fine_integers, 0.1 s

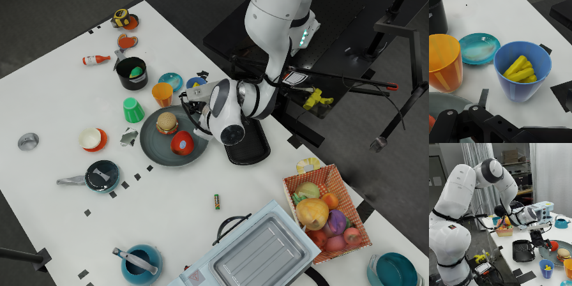R 453 -71 82, -42 -71 -56, -86 52 -1, 86. Camera 968 416 1081, -35 -29 -89, -63 77 0
45255,-7111,8213,10916,-19435,5919,8600

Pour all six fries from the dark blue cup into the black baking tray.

45205,-7198,8495,10816,-19213,5870,8600
